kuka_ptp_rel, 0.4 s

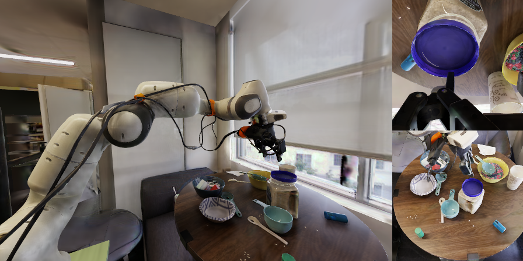R joints -4 27 -1 -67 0 116 2, 784 -62 229, 36 -3 -93, 8 100 0, 70. Camera 214 -458 403, 44 90 -8, 90 -44 -2

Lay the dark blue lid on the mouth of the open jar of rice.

PTP_REL {A1 0.04, A2 -0.30, A3 -0.04, A4 -0.76, A5 0.02, A6 0.77, A7 0.01}
GRIP(88.1)
